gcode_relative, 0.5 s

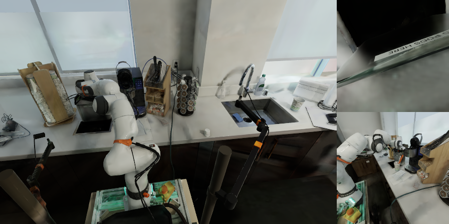R 733 335 87, 8 8 -99, 35 93 10, 48. Camera -516 -86 915, 79 -12 -59, -15 -99 0

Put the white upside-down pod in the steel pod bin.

G91 G1 X-0.4 Y-0.3 Z0.0 A0.0 B0.1 C0.1 S61.4
